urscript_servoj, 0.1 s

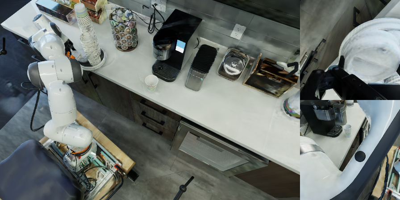R joints 25 23 39 -99 -34 108 116, 390 491 118, 19 -22 -96, 67 74 -4, 80. Camera 36 -515 1198, 36 30 -89, 65 -76 1
servoj([0.4292, 0.4081, 0.6721, -1.7311, -0.5884, 1.8925, 2.0244])
rq_move(23)

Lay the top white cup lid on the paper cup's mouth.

servoj([0.3402, 0.1773, 0.7077, -2.0197, -0.5031, 2.0435, 2.0119])
rq_move(55)
